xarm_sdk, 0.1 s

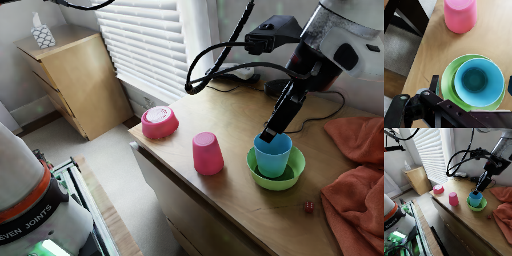R 424 -166 137, -28 33 -90, 90 42 -13, 88. Camera 124 -398 450, 38 69 -62, 79 -59 -16
arm.set_servo_cartesian([424.4, -165.9, 137.1, -171.7, -24.5, 111.4])
arm.set_gripper_position(845)

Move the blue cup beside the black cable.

arm.set_servo_cartesian([438.8, -183.7, 127.5, -171.4, -30.8, 112.3])
arm.set_gripper_position(850)
